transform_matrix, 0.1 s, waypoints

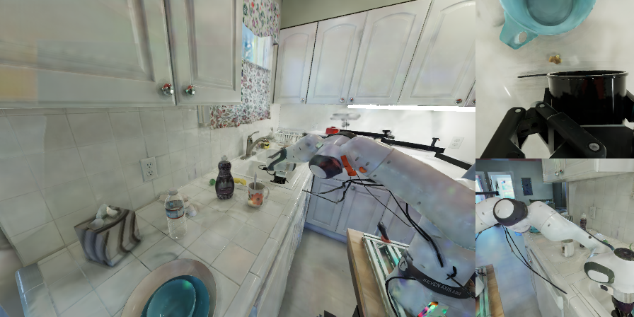R 558 -533 -135, 12 -6 -99, -53 -85 -1, 73. Camera 368 539 489, 41 -85 -33, -90 -44 2
matrix: 0.837 -0.535 0.117 0.558 -0.531 -0.845 -0.065 -0.533 0.134 -0.008 -0.991 -0.135; gripper: 0.073

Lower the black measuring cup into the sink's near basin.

matrix: 0.836 -0.535 0.120 0.560 -0.531 -0.845 -0.068 -0.535 0.138 -0.007 -0.990 -0.136; gripper: 0.033
